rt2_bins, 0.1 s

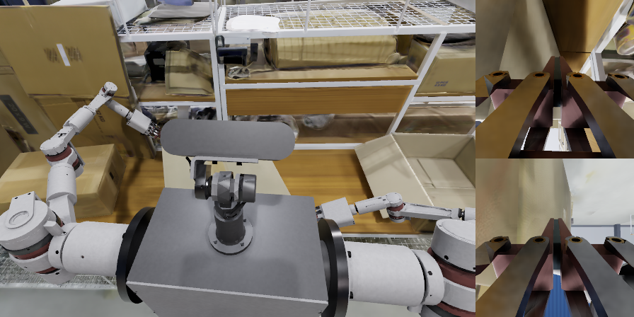R 328 -164 217, -9 90 -43, -99 -10 0, 0. L 738 416 227, 8 -68 -73, 99 12 0, 0. Base. Head 0 47. Camera -130 -41 981, 71 10 -70, 10 -99 -3

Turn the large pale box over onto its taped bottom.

0 128 129 128 128 128 128 255 128 128 127 128 128 128 255 128 128 128 128 128
